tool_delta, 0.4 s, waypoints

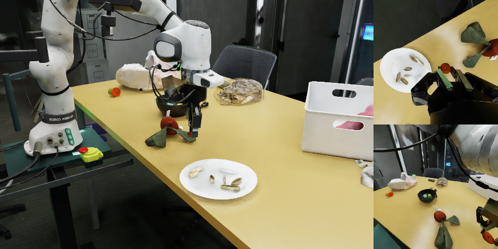R 19 444 991, -2 100 2, -13 -2 99, 33. Camera 540, 0 39 92, 100 1 0

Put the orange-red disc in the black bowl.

R523675486502497543468
